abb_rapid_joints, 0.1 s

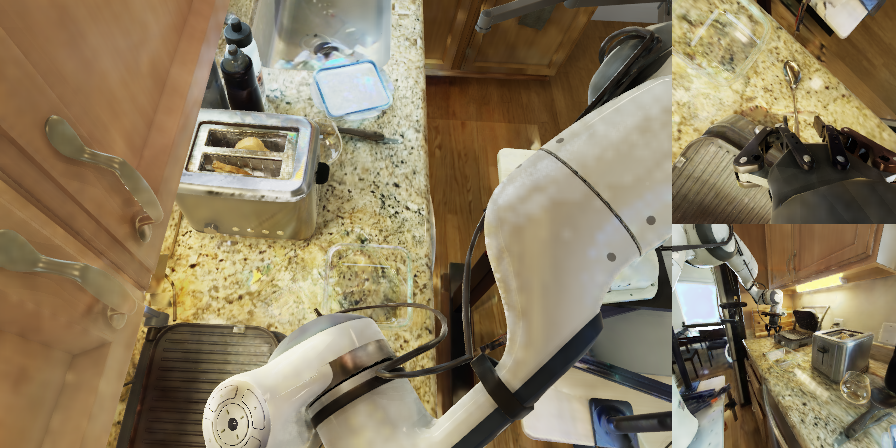R joints 33 28 2 -94 3 107 -6, 486 355 111, -26 -11 -96, -63 77 8, 50. Camera 494 400 828, 4 -46 -89, -100 -9 0
MoveAbsJ [33.1,27.7,1.9,-94.1,2.5,107.1,-6.1], vmax, fine, tool0;
g_MoveTo 49.7;

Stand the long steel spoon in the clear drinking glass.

MoveAbsJ [33.4,28.9,2.1,-96.5,2.1,111.1,-7.6], vmax, fine, tool0;
g_MoveTo 40.7;
